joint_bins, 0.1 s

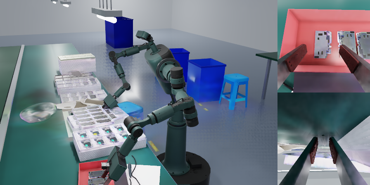R joints 12 90 121 96 4 -70 142, 643 -110 16, 74 17 -65, -22 98 1, 21. L joints -22 6 9 -69 -106 44 19, 640 820 77, 54 1 -84, 3 -100 0, 60. Base. Head 11 62. Camera 635 1838 871, -14 -93 -34, -99 15 0

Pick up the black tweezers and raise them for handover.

128 128 128 128 128 127 128 0 128 128 128 128 128 128 128 178 128 128 128 128 128
